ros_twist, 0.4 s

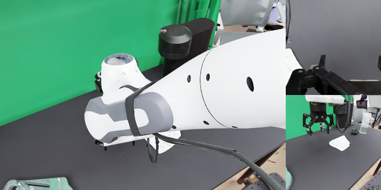R 428 198 197, -11 11 -99, 18 98 9, 84. Camera 79 272 871, 59 -27 -76, -42 -91 0

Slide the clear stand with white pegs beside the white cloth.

twist: {linear: {x: 0.023, y: 0.112, z: -0.048}, angular: {x: -0.06, y: -0.05, z: 0.02}}
gripper: {position: 0.084}
